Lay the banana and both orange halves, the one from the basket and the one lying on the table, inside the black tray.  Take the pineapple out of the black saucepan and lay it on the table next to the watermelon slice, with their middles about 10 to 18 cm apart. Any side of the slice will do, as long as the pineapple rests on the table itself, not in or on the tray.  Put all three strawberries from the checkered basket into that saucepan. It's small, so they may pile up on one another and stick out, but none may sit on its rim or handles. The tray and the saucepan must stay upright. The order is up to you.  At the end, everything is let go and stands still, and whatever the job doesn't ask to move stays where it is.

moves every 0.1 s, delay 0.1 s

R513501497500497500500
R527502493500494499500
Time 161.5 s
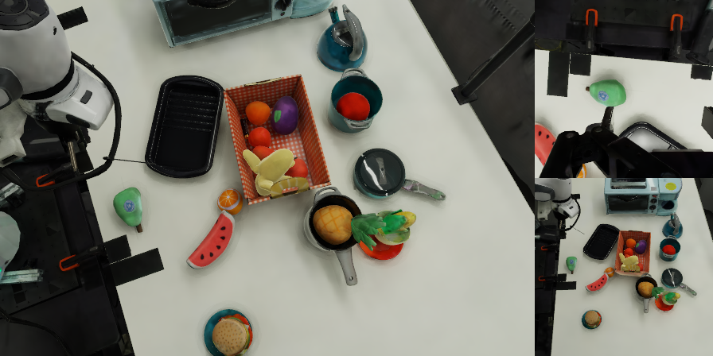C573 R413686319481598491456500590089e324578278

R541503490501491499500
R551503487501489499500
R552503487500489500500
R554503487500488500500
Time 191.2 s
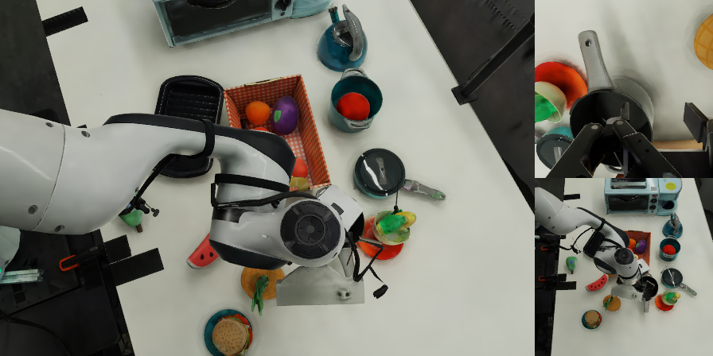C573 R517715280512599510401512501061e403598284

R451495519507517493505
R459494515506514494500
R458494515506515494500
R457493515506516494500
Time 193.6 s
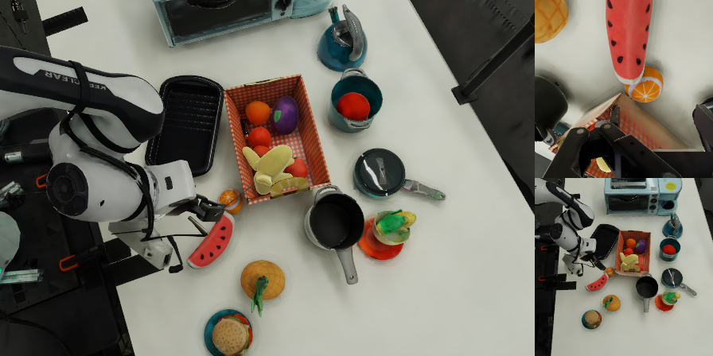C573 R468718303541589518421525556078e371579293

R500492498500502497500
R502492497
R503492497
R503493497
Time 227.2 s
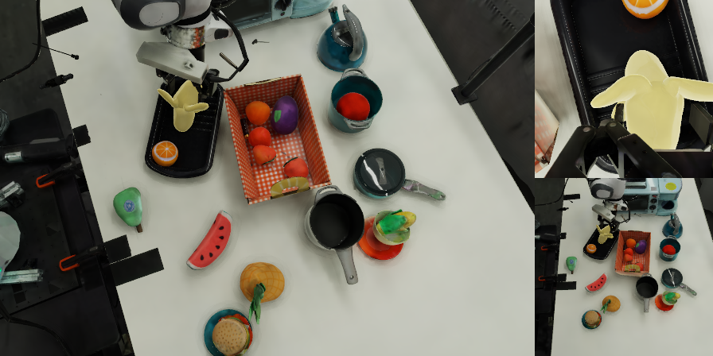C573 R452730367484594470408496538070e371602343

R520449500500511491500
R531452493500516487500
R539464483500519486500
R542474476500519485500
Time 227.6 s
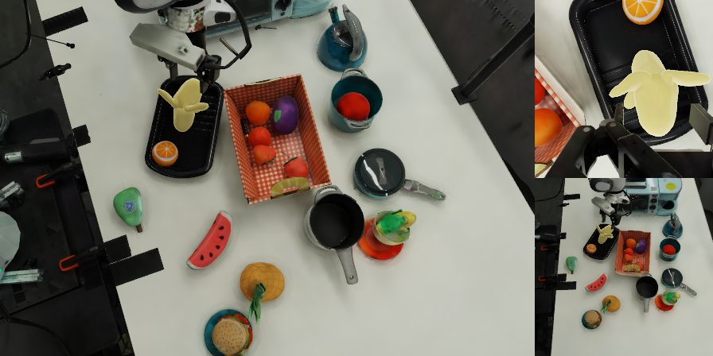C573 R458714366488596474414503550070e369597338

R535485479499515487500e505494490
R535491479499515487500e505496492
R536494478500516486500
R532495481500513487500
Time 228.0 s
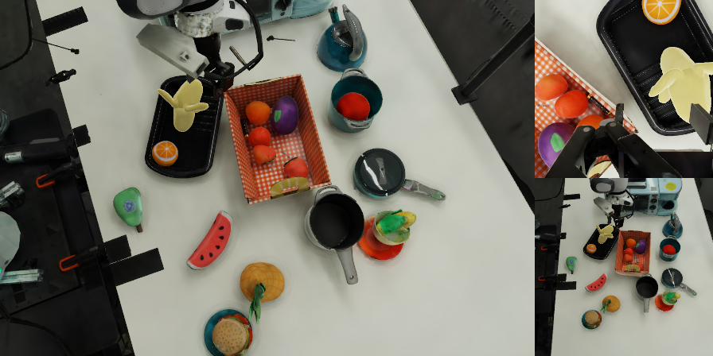C573 R468710360495597476424512564070e370595335

R535495478500514487500
R538495476500515486500
R534496480500513488500
R537497477500514487495
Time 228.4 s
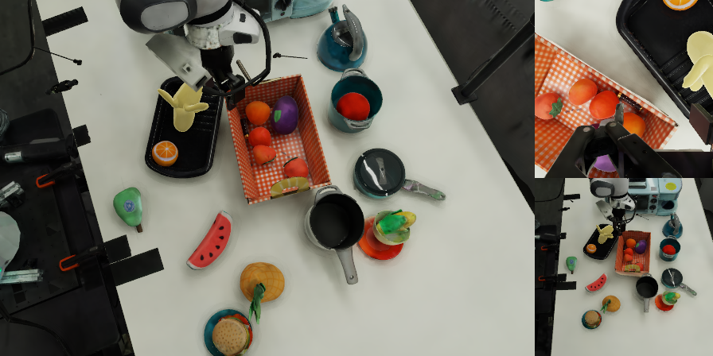C573 R476709354501597478435518573070e371594334

R541498476500516486495
R536499480500514487500
R539500478500514486500
R543501477500516485500
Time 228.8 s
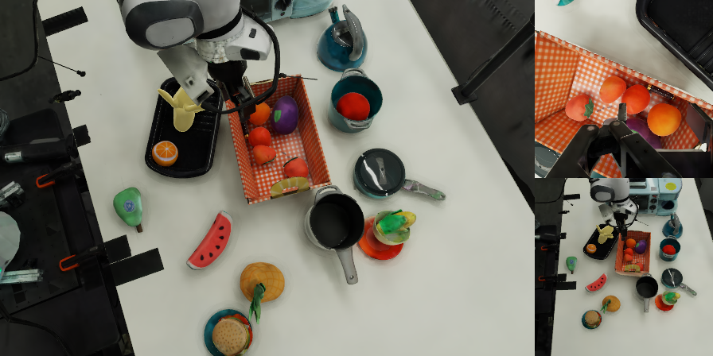C573 R485707346510597479450523583065e372594333

R538503481500514487500
R539503481499513488500e513514510
R537503482499512488500e514514510
R536502484499512489500
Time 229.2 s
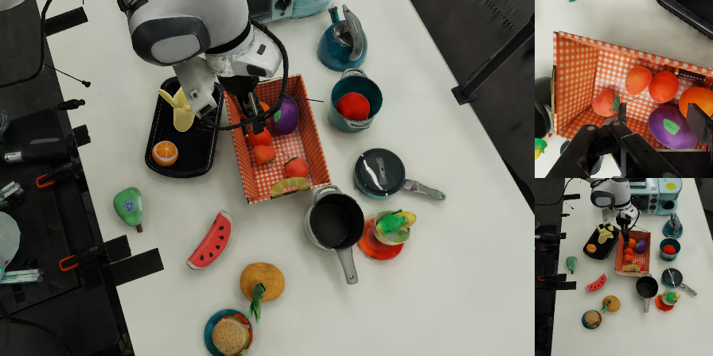C573 R493706339517596478465527590065e374596334

R533502487499510490500
R530501490499509491500
R528501493499507492500
R526501495498506493500
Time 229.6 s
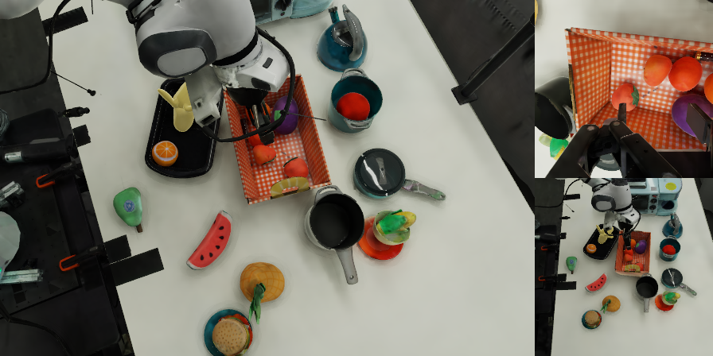C573 R498706335521595477476527593065e376597335

R525501496498505494500
R524501496498504494500
R524500496498504494500
R524500495498504494500
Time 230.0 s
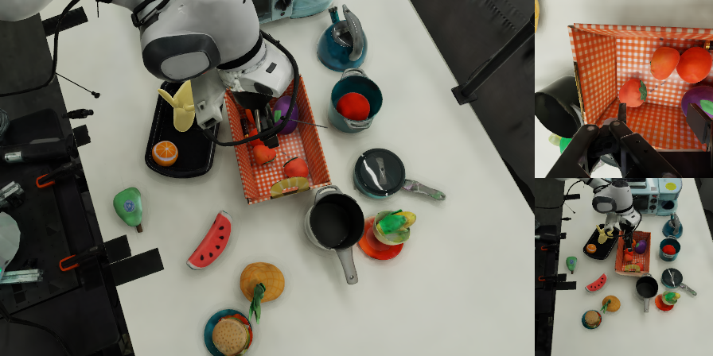C573 R501706333523595477481528594065e377598335

R521500497498503495500
R519501499498502495500
R517501501498501496500
R516501501498500496500
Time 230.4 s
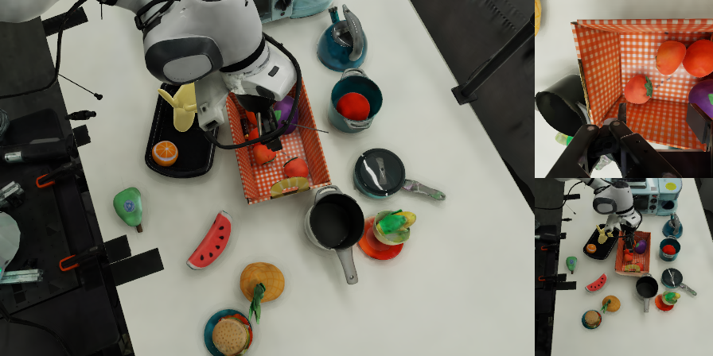C573 R502706332524594476484528595065e378599336

R515501501498500497500
R515501501498500497500
R513502501498500498500
R509502501
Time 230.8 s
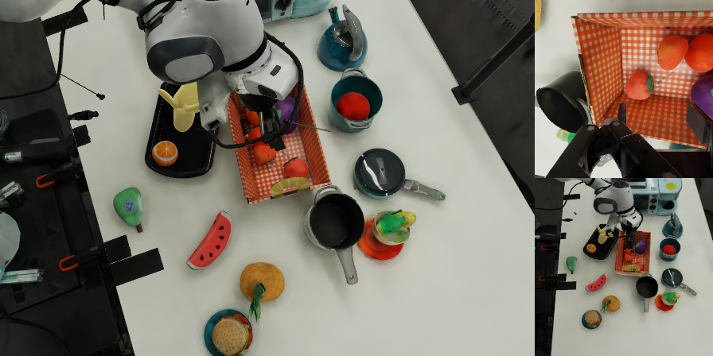C573 R505706332526593475484529594065e378600337

R505502502
R502502502
hold
hold
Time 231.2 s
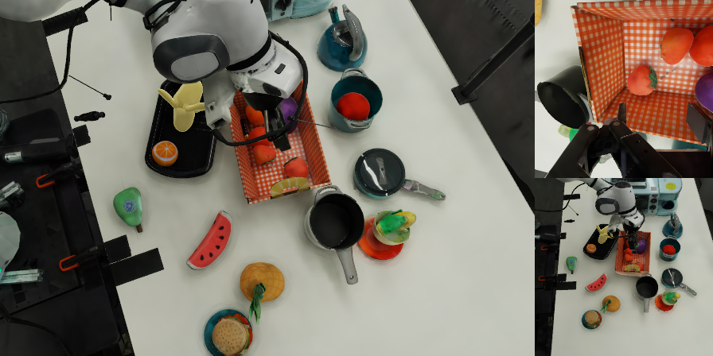C573 R507707332526593474484531594065e379602338

R498498500
R498498500
R497499501
R497499501
R497499501
R497499501
R497499501
R497499501
R497499501
R497500500
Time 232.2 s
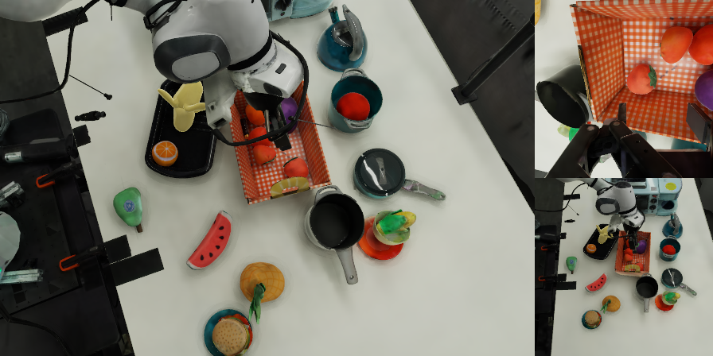C573 R507706332527593474485530594065e379602338

R497501499
R497501499
R498501499
hold
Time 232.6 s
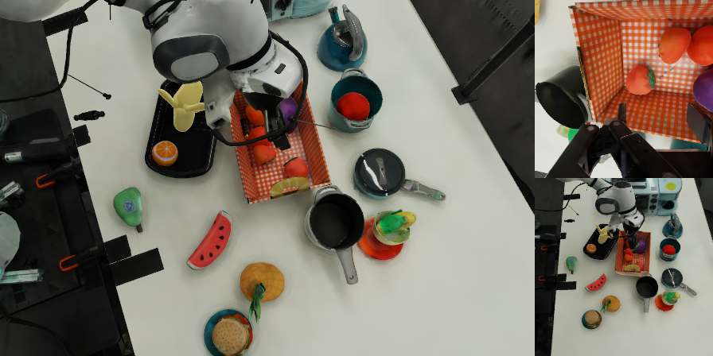C573 R506706332526593475485530594065e379602338

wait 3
R505503500495501506500
R509506500490502512500
R517510499488503514500
R528514497486503513500
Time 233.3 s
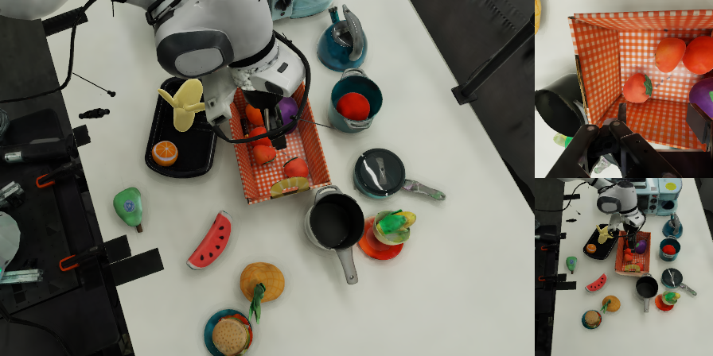C573 R504707333519595473483530594065e381603338

R531529491488502508500
R529543486489501504500
R522541487491500502500
R516545486493500501500
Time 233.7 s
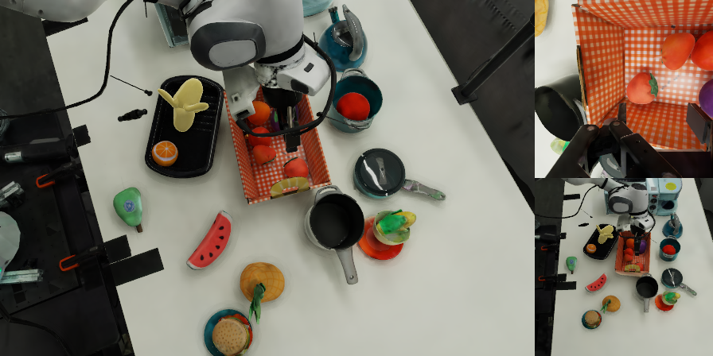C573 R510712331510594467482535592065e390611339

R515545486496500500500
R514535490
R514534489
R513533489
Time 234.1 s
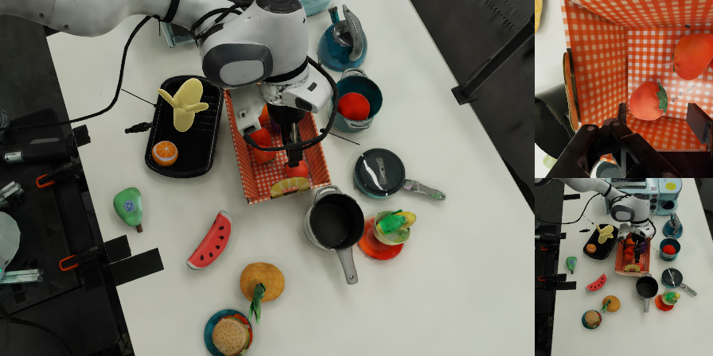C573 R511724327508593463483537591065e394618341

R513535489
R513537488
R512532489
R511526491
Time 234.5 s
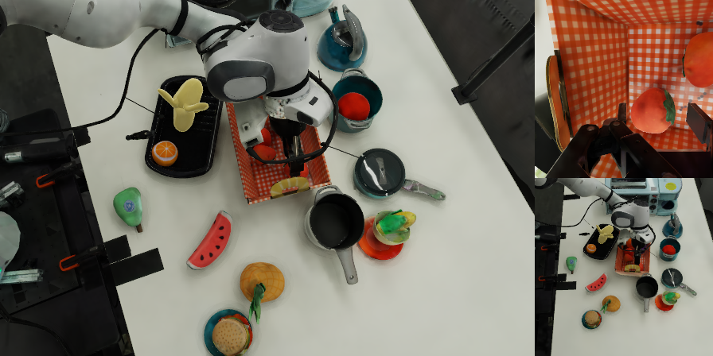C573 R512730324508593464483537591065e397621341

R510518495
R510512498
R509510500
R509509500
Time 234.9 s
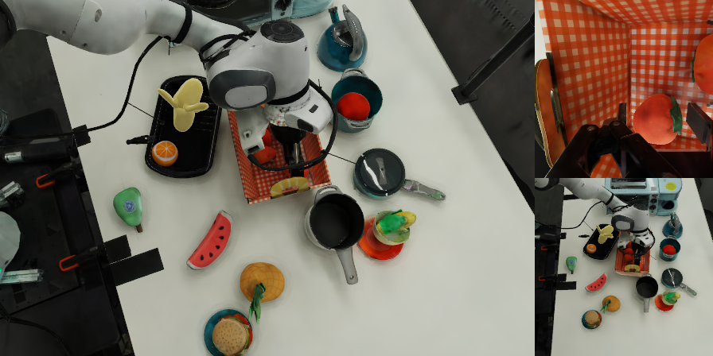C573 R512733323509593463483538591065e398623341

R508510499e508510499
R508510498
R508509498
R506507497
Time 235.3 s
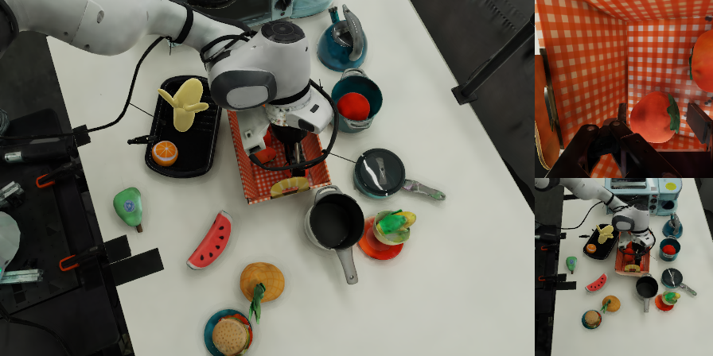C573 R513735323509593464482537591065e399624340

R504504498
R502501500499500500460
R500499501499500500460
R499499500499500500460
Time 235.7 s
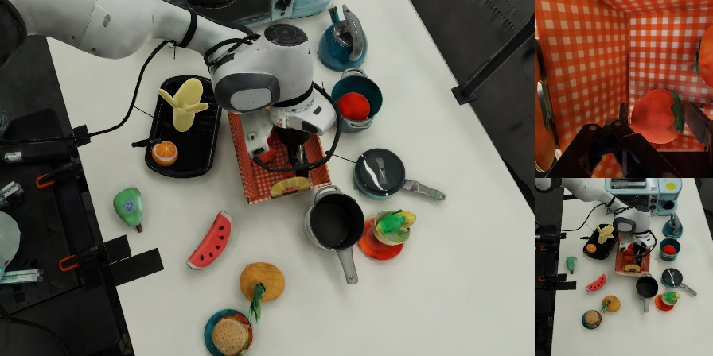C573 R515736323510592463482538591057e400625340

R498499499499500500460
R498499498499500500460
R498499498499500500460
R498499498499501500460
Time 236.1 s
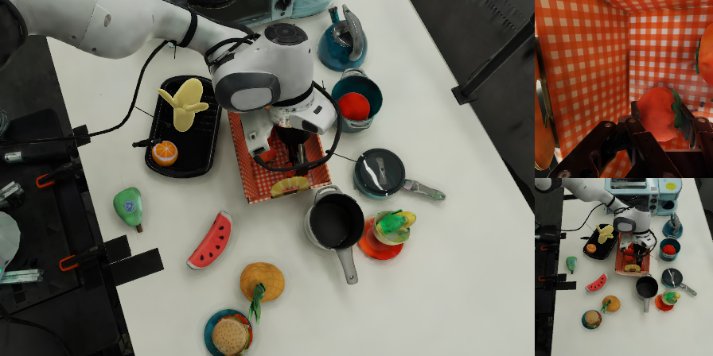C573 R515736323510592463482539590041e400626340

R498499499
R498499499
R498499499
R498499499
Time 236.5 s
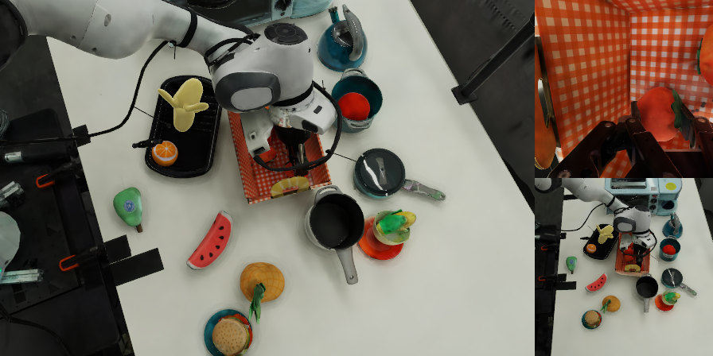C573 R515736323510592462482539590041e400626340

R495495501
R493490502
R491478507
R488465511
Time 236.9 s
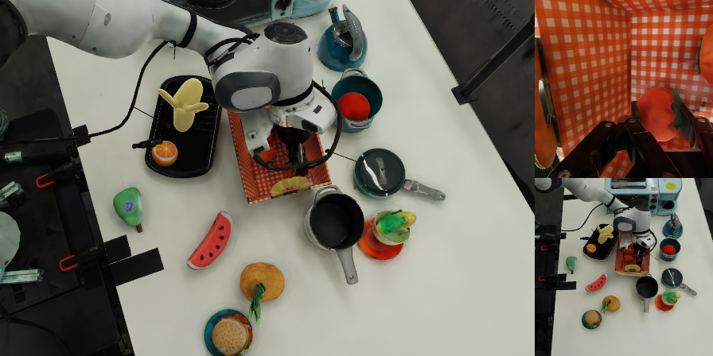C573 R515735323510592461482540590041e399625341

R485451516
R483442520
R482438519502500502490
R482438516503500502490
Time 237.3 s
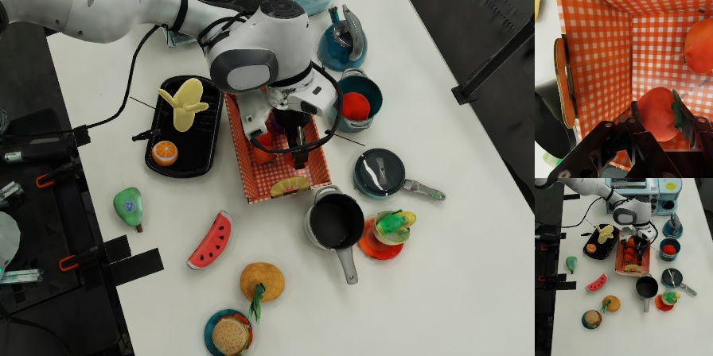C573 R514724327511591460482541589041e396621341

R483446512503501502490
R485454509503501502490
R487470505502501502490e490477489
R489484503e494484491
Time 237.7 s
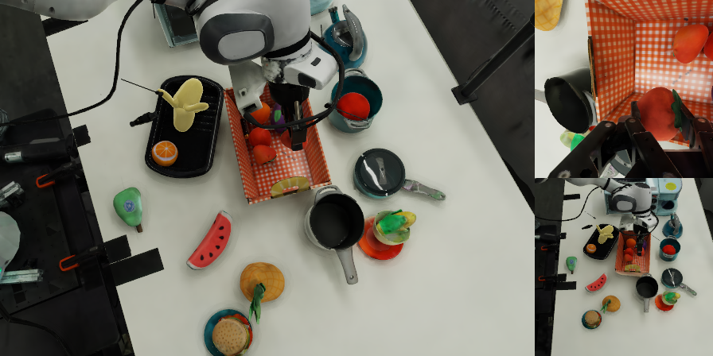C573 R512707331511591461482540590041e391613340

R491493502
R491498503
R491499503502500502490
R492498503502500502490
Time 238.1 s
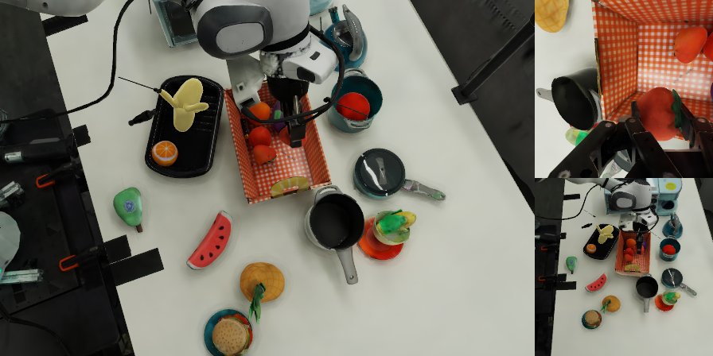C573 R512706331511591460483541589041e390611339

R493497502
R495497502
R497497501
R498499500
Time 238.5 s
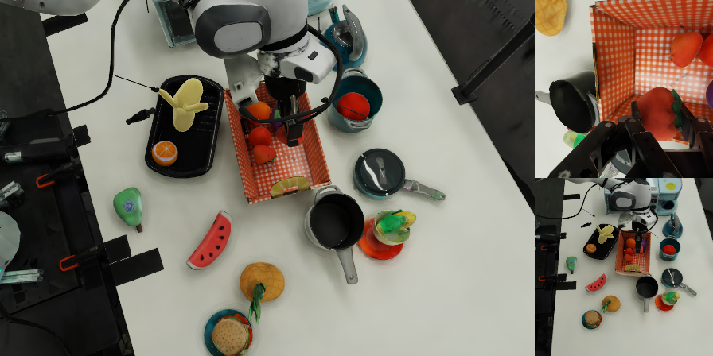C573 R510705332509592462482539590041e390610338

hold
hold
R501502500
R502501500
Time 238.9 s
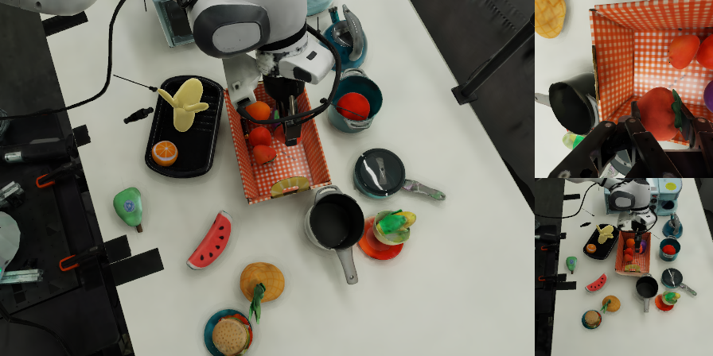C573 R509705332509592462482539590041e390609338

R503500500
R503500499
R503500499
R503500500
R503500500
R503500500
R503500500
R503500500
R503500500
R502500500
R502501500
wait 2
R504497493502502500490
R506493485505504501490
R512487475509506502490
R515483468512507503490
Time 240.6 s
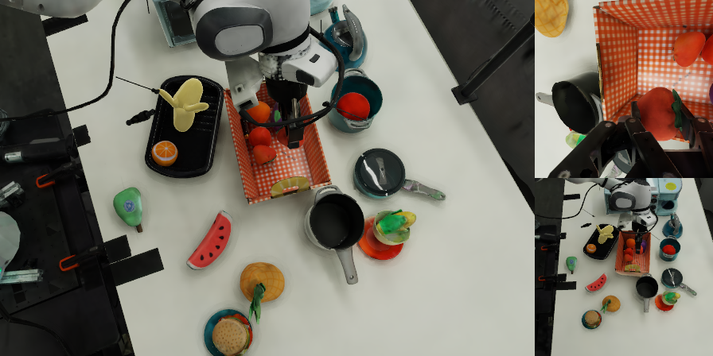C573 R511705329509592462484539591041e391610336

R515481468514508504490
R515482468515508505490
R515484471516508505490
R515486473517508505490
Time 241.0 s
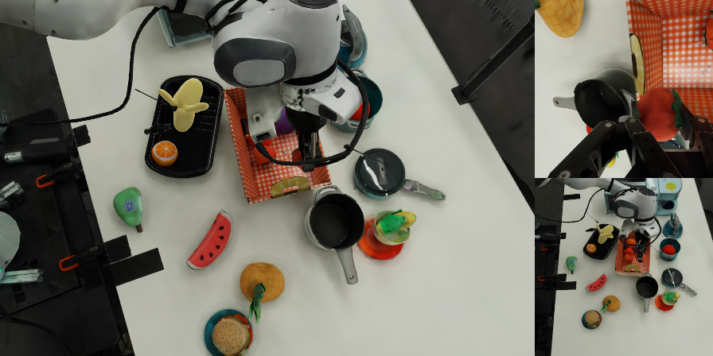C573 R519700314504596471492529595041e398610328

R516494473517508504490
R517500473516508504490
R518506473516508504490
R519515474515508504490
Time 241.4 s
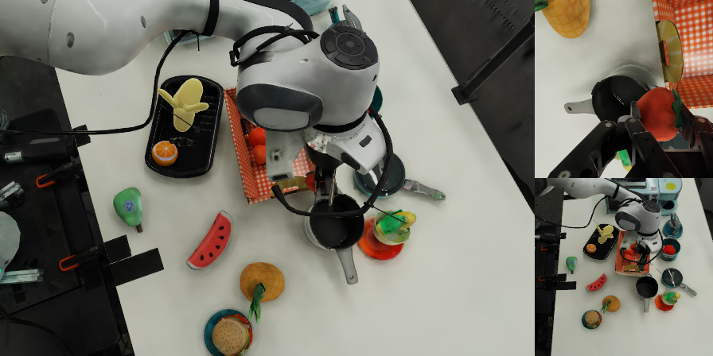C573 R524698302499599485500515599041e406611319

R520524476514508504490
R520529478514508504490
R517537484513508504490e529531469
R515542489514508503490
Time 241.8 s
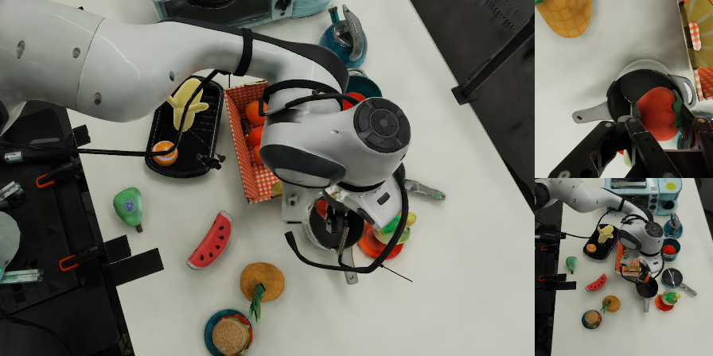C573 R528704292496600497508503600041e413616311

R511532497511505502490
R507530505507503502490
R504527511505501501490
R502520516503500500490
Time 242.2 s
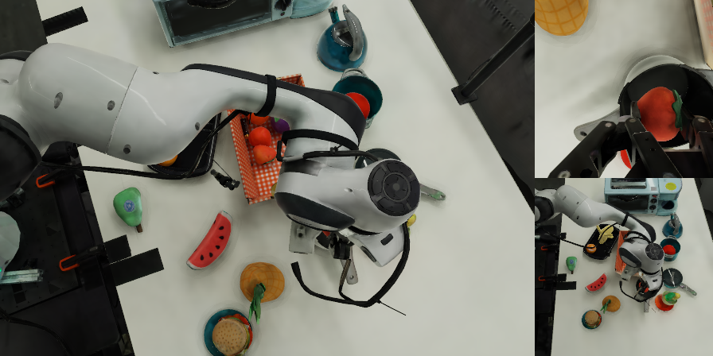C573 R530716287493600506514495599041e419623304

R502520515
R503519512
R503518510
R502517508
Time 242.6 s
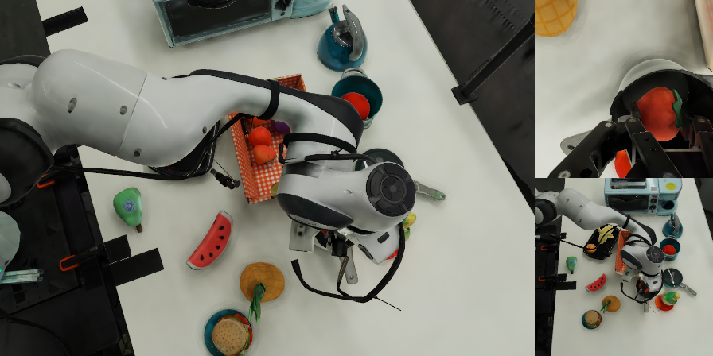C573 R530722289492599506514495599041e420626304

R502513508
R501511508
R501509508
R501510508
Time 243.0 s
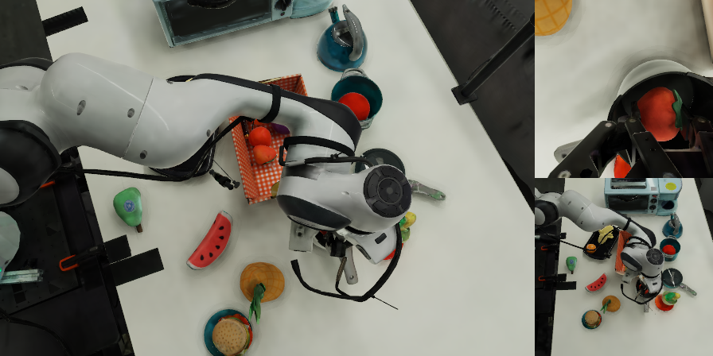C573 R530726290492599506514495599040e421628304

R501510508
R500509508
R500508507
R500506507502501499516
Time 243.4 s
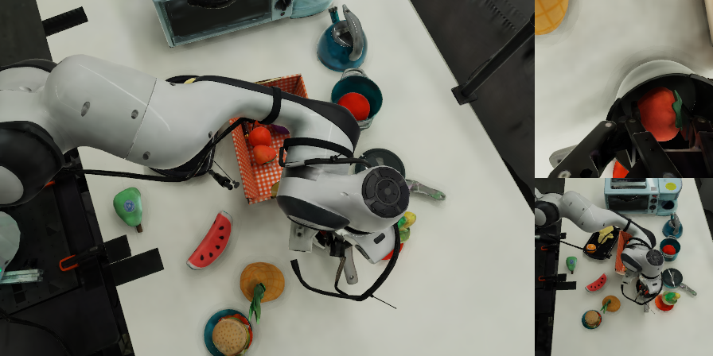C573 R530728290492600506514495599040e421629305

R500504507503501499516
R500502507503501499516
R501501507502501498511
R501501506
